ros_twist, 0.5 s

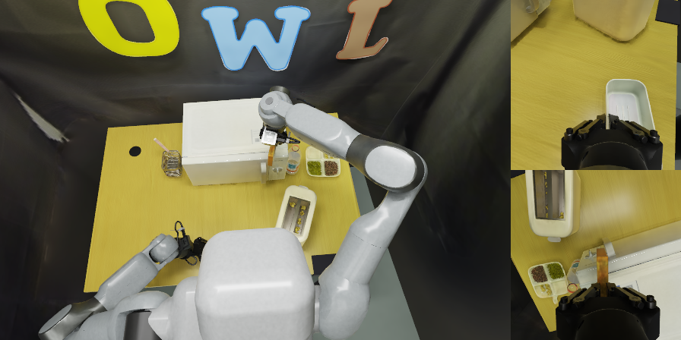R 558 -136 361, 18 -5 -98, 29 96 1, 12. L 261 113 32, 14 -59 -79, -95 -31 6, 8. Camera 1 -41 1356, 42 -2 -91, -7 -100 -1

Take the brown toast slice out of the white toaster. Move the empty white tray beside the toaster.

right_twist: {linear: {x: 0.058, y: 0.012, z: 0.000}, angular: {x: 0.01, y: 0.00, z: 0.02}}
right_gripper: {position: 0.000}
left_twist: {linear: {x: 0.001, y: 0.002, z: 0.008}, angular: {x: 0.00, y: 0.00, z: -0.01}}
left_gripper: {position: 0.040}
